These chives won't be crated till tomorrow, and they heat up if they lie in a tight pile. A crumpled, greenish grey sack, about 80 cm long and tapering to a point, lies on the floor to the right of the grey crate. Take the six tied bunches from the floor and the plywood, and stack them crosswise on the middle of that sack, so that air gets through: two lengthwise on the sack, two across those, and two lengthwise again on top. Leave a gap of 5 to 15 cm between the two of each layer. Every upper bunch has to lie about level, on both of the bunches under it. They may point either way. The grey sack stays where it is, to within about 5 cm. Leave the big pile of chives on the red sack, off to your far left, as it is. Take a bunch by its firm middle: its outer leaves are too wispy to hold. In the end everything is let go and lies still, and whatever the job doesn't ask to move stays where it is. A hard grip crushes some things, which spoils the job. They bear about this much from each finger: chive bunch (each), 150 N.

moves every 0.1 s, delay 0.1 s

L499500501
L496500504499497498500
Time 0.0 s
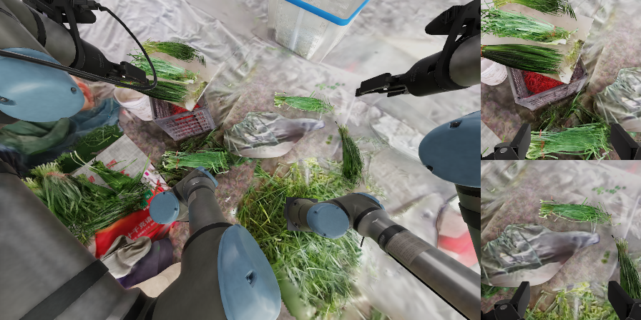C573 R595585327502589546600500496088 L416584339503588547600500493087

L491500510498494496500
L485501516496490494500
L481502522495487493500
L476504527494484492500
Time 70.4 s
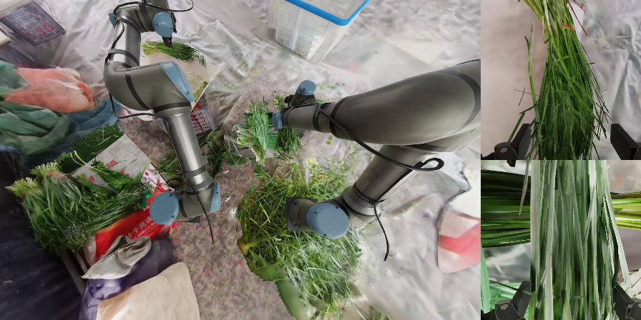C573 R572701370500600499600500498087 L397642480478590539528468591087

R511453518501508500500
R514455522500511500500
R517458526500514500500
R517459527500514500500
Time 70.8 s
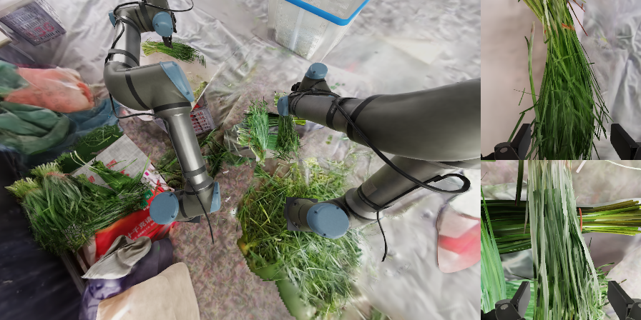C573 R575686375500600500600500490087 L397642480478590539528468591087

R511474518500509500500
R505488508500504500500
hold
hold
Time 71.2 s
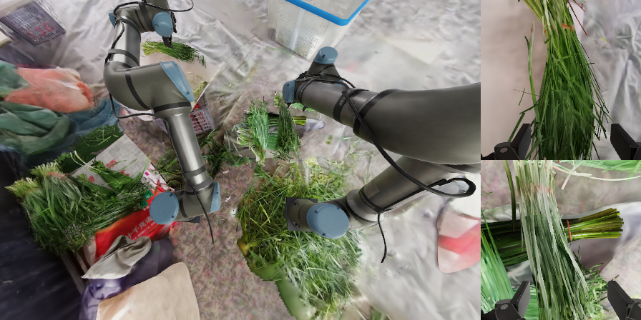C573 R579676382500600499598500478087 L397642480478590539528468591087

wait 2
R501500502500502500500
R502501508500505500500
R505503516500510500500
R507507524500515499500
R511509531500519499500
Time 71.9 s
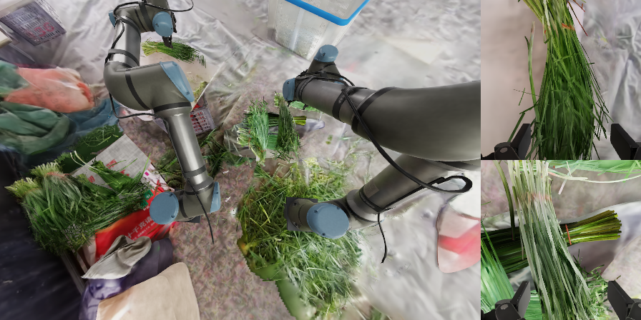C573 R580676384500600500596500473087 L397642480478590539528468591087

R514512537500523499500
R517514542500527500500
R519517544500530500500
R522519546500532500500
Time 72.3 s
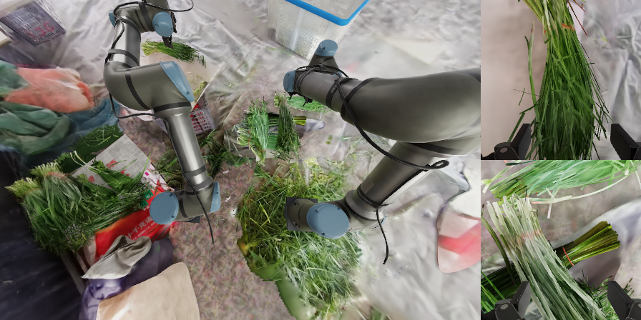C573 R585680399501600500583499444087 L397642480478590539528468591087

R525522546500534500500
R528525546500535500500
R529526545500535500500
R531528541499534500500
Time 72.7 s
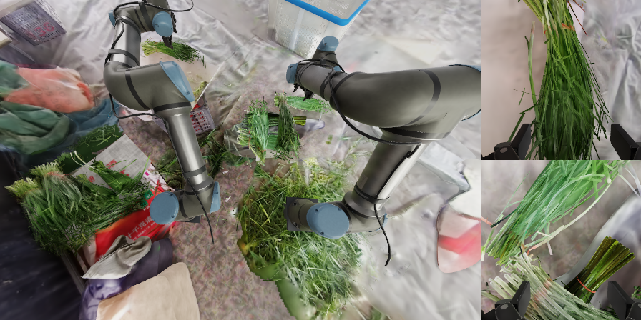C573 R594687415501600500552500415087 L397642480478590539528468591087

R531529538499533501500
R531529534500532501500
R529529530500530501500
R527527525500527500500
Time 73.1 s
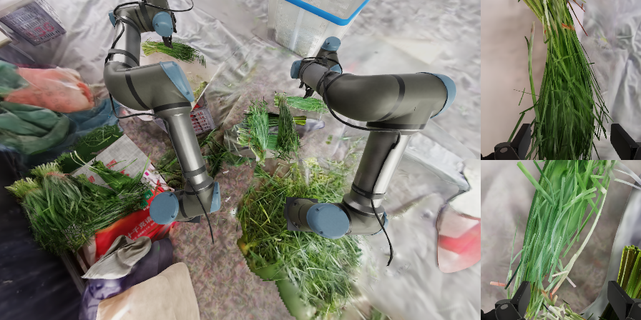C573 R605696429500600500514500401087 L397642480478590539528468591087

R525524520499523500500
R521520515499519500500
R516516511499514500500
R510512506500509500500
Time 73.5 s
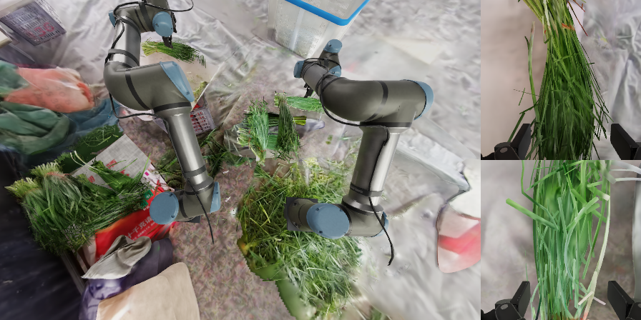C573 R614704436500600500486500401087 L397642480478590539528468591087

R504507502500504500500
R502504500
R500503499
R500503499
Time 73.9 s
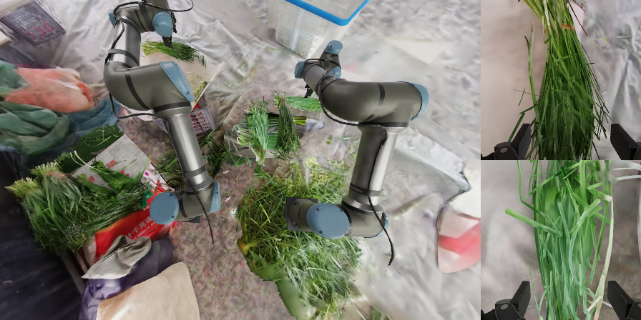C573 R615705437500600500480500402087 L397642480478590539528468591087

R500503499
R500503499
R500502500
hold
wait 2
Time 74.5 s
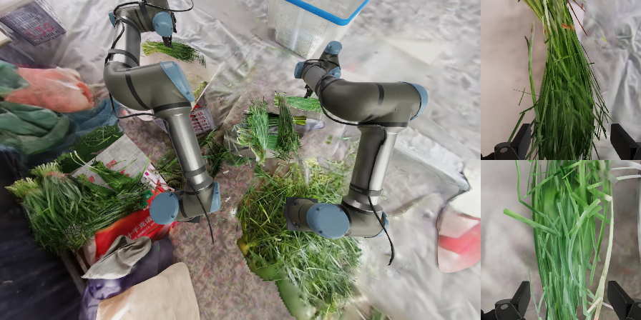C573 R615706437500600500480500402087 L397642480478590539528468591087

hold
R502506500
R503512500500499500500
R504516501
R504516501500498500500
R504516502
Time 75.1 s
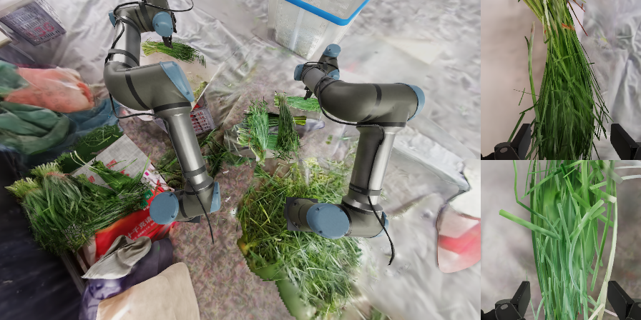C573 R616710437500600500481500402087 L397642480478590539528468591087

R504516501
R503512502
R503513501
R503514501500499500500
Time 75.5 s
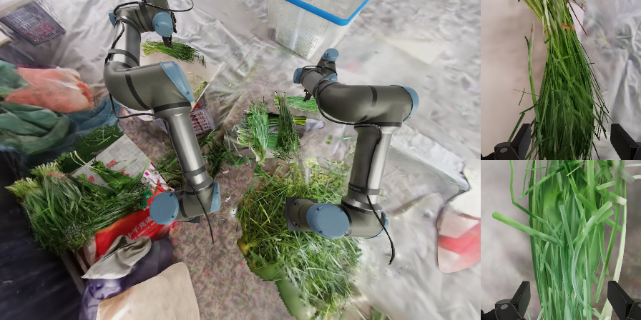C573 R617715437500600499482499402087 L397642480478590539528468591087

R503517500
R503516500
R503515500
R503514500
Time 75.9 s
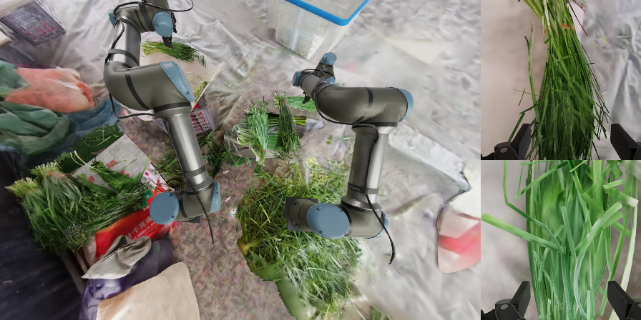C573 R618721437500600499483499401087 L397642480478590539528468591087

R503513500
R502508501
R502507501
R501507501
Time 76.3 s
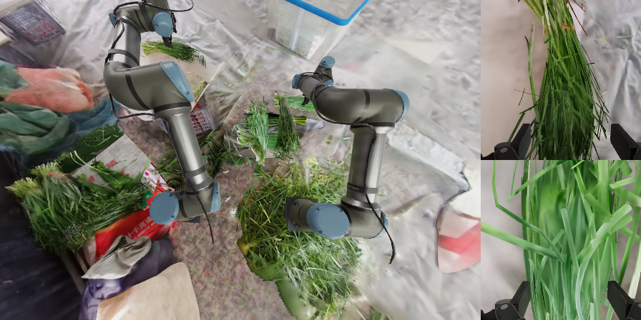C573 R619725437500600499483499401087 L397642480478590539528468591087

R501510499
R501508500
R502508500
R502507500
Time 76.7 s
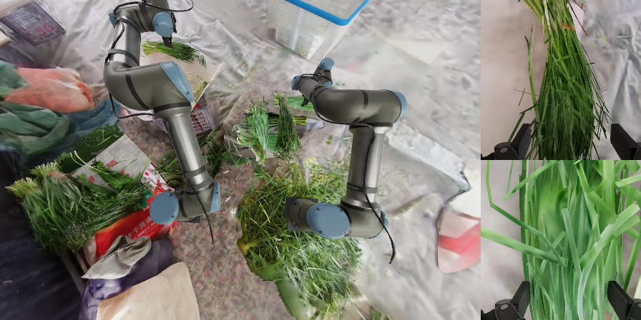C573 R619728437500600499483499401087 L397642480478590539528468591087

R502506500
R501505500
R501505500
R501505500
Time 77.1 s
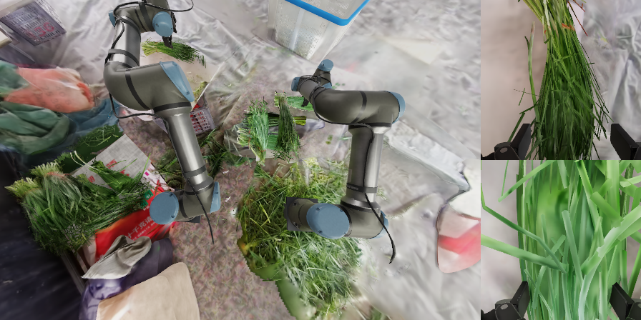C573 R620730437500600499483499401087 L397642480478590539528468591087

R501505500
R501504501
R501503501
R501503501
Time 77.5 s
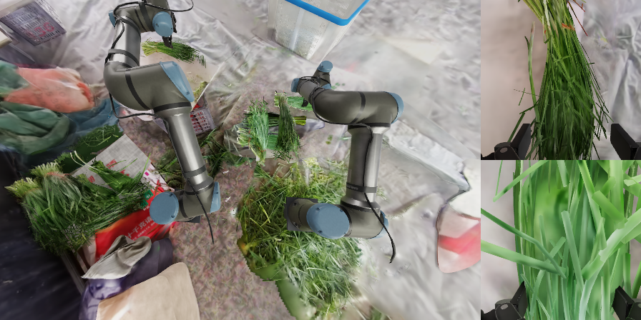C573 R620732437500600499483499401087 L397642480478590538528468591087

R501503500
R500503500
R500502500
R500503500
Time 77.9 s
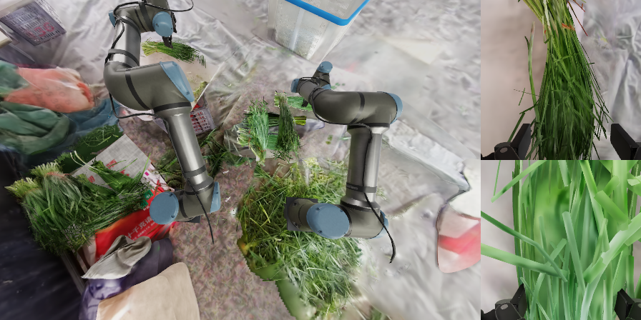C573 R620733437500600499483499401087 L397642480478590538528468591087

R501503500
R501504500
R501503500
R500503500
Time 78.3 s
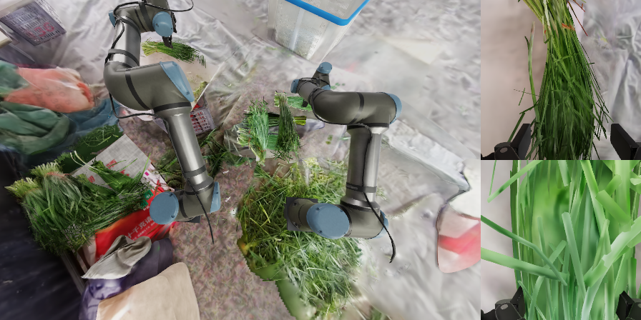C573 R620733437500600499483499401087 L397642480478590538528468591087

R500502500
R500502500
hold
hold
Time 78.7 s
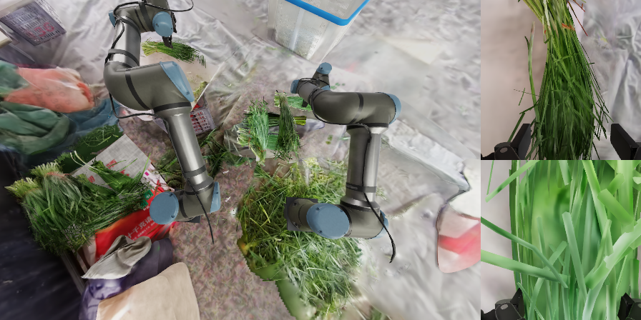C573 R620734437500600499483499401087 L397642480478590538528468591087

hold
hold
R501497500500499500460
R501495500500499500460
R501494500500500500460
